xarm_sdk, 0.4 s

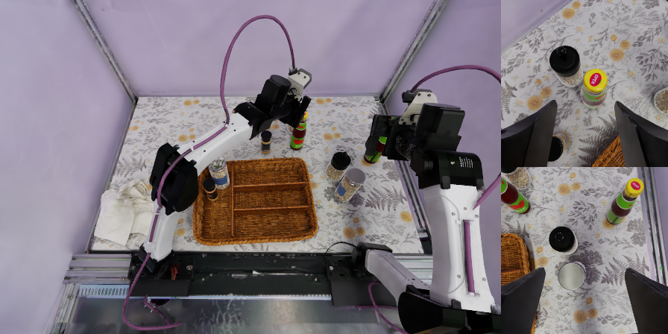R 271 -336 304, 80 -8 -59, -10 -99 0, 85. L 456 -118 233, 66 -61 -43, -68 -73 -1, 60. Camera -121 12 855, 50 2 -86, 1 -100 -2
right.set_servo_cartesian([270.8, -336.2, 304.0, 179.7, -53.6, -5.6])
right.set_gripper_position(849)
left.set_servo_cartesian([455.8, -118.3, 232.5, -179.1, -64.5, -43.9])
left.set_gripper_position(601)

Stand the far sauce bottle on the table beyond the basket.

right.set_servo_cartesian([270.8, -336.2, 304.0, 179.7, -53.5, -5.6])
right.set_gripper_position(850)
left.set_servo_cartesian([465.1, -135.2, 230.8, -179.1, -66.5, -44.4])
left.set_gripper_position(588)
